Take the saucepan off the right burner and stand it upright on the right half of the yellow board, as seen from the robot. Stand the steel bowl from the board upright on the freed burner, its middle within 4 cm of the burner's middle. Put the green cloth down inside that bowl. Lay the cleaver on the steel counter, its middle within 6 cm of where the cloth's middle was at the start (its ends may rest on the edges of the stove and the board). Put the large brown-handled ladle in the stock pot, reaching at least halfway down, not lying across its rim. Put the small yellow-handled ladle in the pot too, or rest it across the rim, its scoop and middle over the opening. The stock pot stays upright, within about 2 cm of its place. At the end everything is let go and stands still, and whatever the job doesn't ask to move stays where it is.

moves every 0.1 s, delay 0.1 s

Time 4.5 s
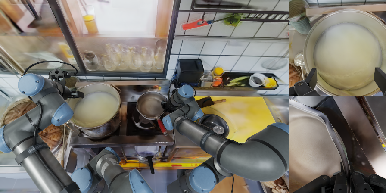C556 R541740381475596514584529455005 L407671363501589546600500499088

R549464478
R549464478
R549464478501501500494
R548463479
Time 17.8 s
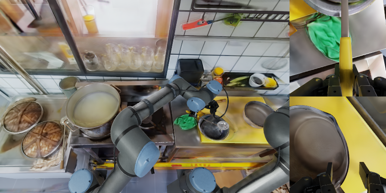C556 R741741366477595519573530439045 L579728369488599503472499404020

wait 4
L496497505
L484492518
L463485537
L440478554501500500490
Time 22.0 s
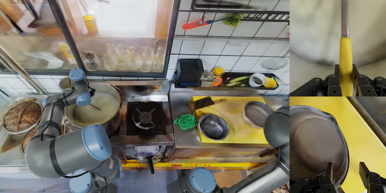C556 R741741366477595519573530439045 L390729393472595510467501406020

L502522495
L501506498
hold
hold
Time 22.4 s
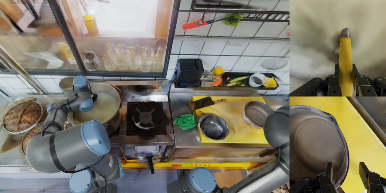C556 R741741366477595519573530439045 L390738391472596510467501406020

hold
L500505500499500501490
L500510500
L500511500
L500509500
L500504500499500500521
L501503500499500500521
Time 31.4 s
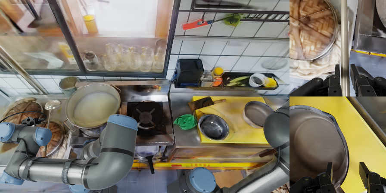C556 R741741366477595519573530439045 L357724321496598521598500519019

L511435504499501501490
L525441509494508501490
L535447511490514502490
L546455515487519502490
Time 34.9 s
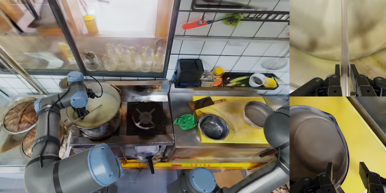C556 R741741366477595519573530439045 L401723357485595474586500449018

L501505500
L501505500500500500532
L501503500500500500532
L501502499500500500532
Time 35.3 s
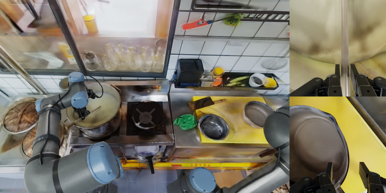C556 R741741366477595519573530439045 L401724357485595474586500449023

L501501499500500500523
L501501499500500500511
hold
hold
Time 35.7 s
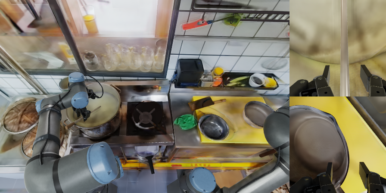C556 R741741366477595519573530439045 L401724357485595474586500449050

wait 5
L503483505
L505466509
L508447515
L509442515
L509447515
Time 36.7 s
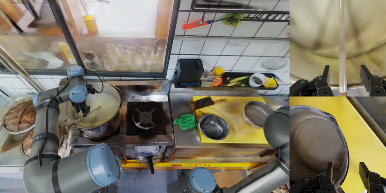C556 R741741366477595519573530439045 L403712360485595474586500449050

L507456512
L504477507
L501489504
hold
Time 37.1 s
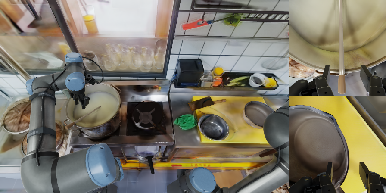C556 R741741366477595519573530439045 L406698364485595474586500449050

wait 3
R494500502500498501500
R478500505501495502500
R454500508502490504500
R431498510503485505500
R412498508503481507500
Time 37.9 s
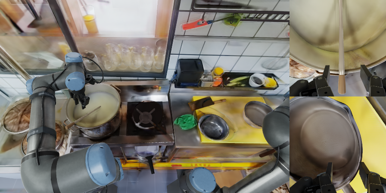C556 R731742367472594518577533445045 L406698364485595474586500449050

R397500503503479508500
R388502495504478509500
R386503488504478510500
R389505480505479510500
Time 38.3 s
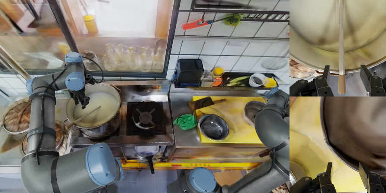C556 R694743367458590512584544468045 L406698364485595474586500449050

R398505476504481509500
R412506473504484507500
R433505477503487506500
R458504484502492504500
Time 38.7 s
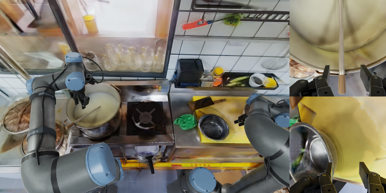C556 R659745358446584505584554489045 L406698364485595474586500449050

R482501494501496502500
R495499499
hold
hold
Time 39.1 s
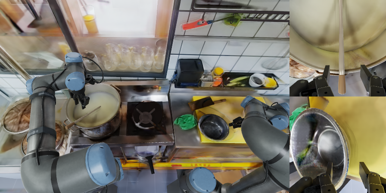C556 R652746355444583504582556494045 L406698364485595474586500449050

hold
R496504501
R492509501
R489514500
R491512500500501499500
R492512500
R491512500
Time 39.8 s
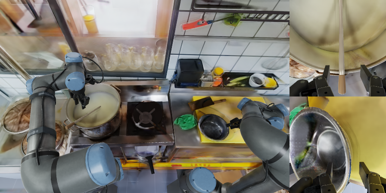C556 R649750355444583504583556494045 L406698364485595474586500449050

R492511500
R492512500
R492513500
R492512500
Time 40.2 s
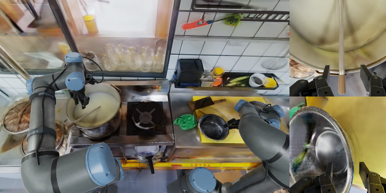C556 R646753356445583504583555494045 L406698364485595474586500449050

R496507500500500501460
R499503500500500501460
R500502499500500500460
R500501499500500500474
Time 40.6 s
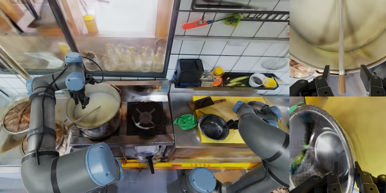C556 R645755356444583504583556494020 L406698364485595474586500449050

R500501499500500500486
R500500499500500500486
R500500500500500500486
hold
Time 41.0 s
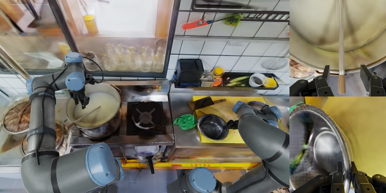C556 R645756356444583504583556494014 L406698364485595474586500449050

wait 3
R499486500
R498471500
R488456503
R480454506
R467458509
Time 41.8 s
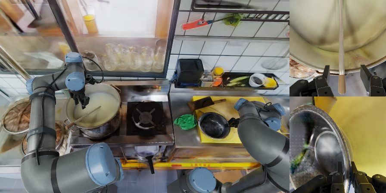C556 R642746356444583504583556494014 L406698364485595474586500449050

R461464510
R462473509
R468478507
R483488504
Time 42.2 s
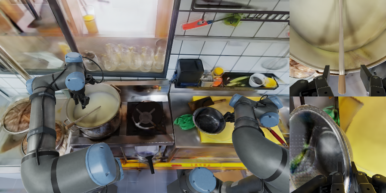C556 R630734359445583504583556494014 L406698364485595474586500449050

R492495502
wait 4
R497501503
R490504510499500499490
R479510521
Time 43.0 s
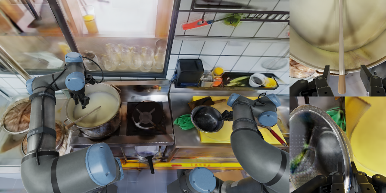C556 R626732360445583505583556494014 L406698364485595474586500449050

R466515531499500497490
R453519538499500496490
R440521543499499496490
R429523543499499497490
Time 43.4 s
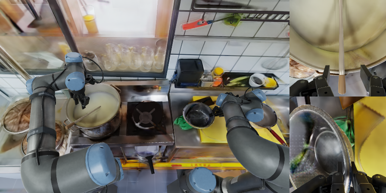C556 R613737372448585504585552494014 L406698364485595474586500449050

R419523541500500498490
R409521535
R403519527
R399517518501500501490
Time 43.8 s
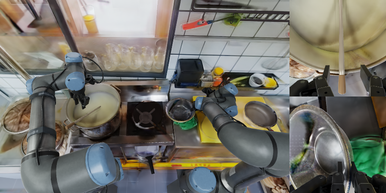C556 R584745386450587504586550494014 L406698364485595474586500449050

R400515508
R405512500501500502490
R413509492500500503490
R423507488500500504490
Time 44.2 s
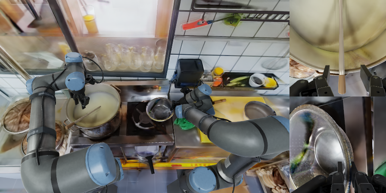C556 R549750388449586505585552494014 L406698364485595474586500449050

R437505485499500504490
R453503487499500503490
R471502490
R487501495
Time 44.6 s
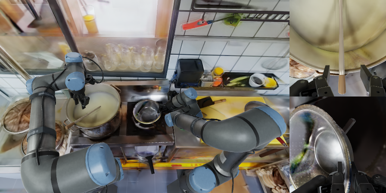C556 R527751384445583504583555494014 L406698364485595474586500449050

R497501499
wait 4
R500505500
R500511500500499501490
R500514500
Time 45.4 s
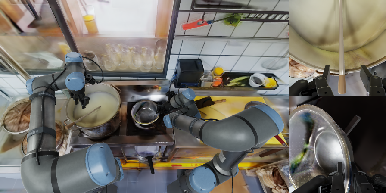C556 R525752383445583504583556494014 L406698364485595474586500449050

R500511499
R500507499
R500504499500500500531
R500502499500500500531
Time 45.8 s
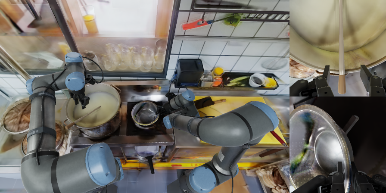C556 R525756383444583504582556494014 L406698364485595474586500449050

R501502499500500500531
R501501499500500500520
R500501499500500500506
hold
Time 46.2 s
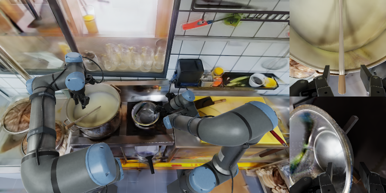C556 R526756383444583504582556495045 L406698364485595474586500449050

hold
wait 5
R508488500
R516477499
R527466498500499498540
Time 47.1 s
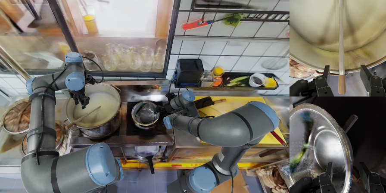C556 R527754383444583504583556494045 L406698364485595474586500449050

R532465497501498496540
R532470498501497493540
R528477498501497492527
R515489500500498495514
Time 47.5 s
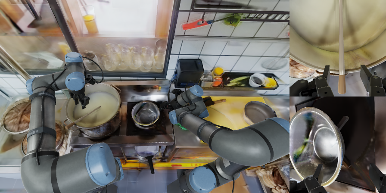C556 R538743382449586503586551497080 L406698364485595474586500449050

R507495500
hold
hold
hold
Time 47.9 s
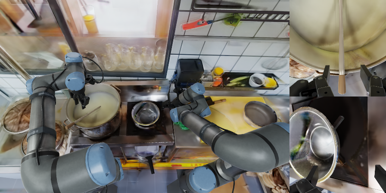C556 R540741381451587502587549498087 L406698364485595474586500449050

R509507501501499497500
R533525501503496488500
R565546498504491477500
R591558492503487469500
R600556487501485467500
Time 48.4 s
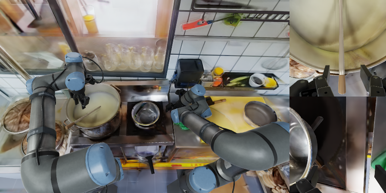C556 R555751382467594503594533506087 L406698364485595474586500449050

R591544484499485470500
R563528486498489479500
R530512492498494490500
R508504497
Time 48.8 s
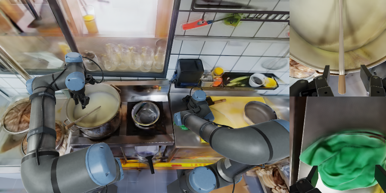C556 R583765377499600500598501522087 L406698364485595474586500449050

hold
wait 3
R501504500
R502508501
R502512501500499501500
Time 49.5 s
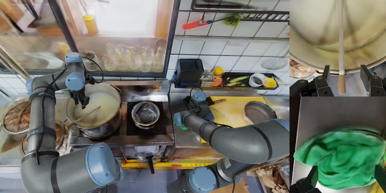C556 R584766377500600500597500523087 L406698364485595474586500449050

R503513501
R502510500
R501506500
R500502499
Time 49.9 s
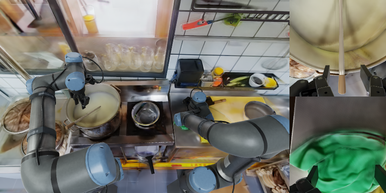C556 R585770378499600500597501523087 L406698364485595474586500449050

R500502499
R500502499
R500503499
R500502499
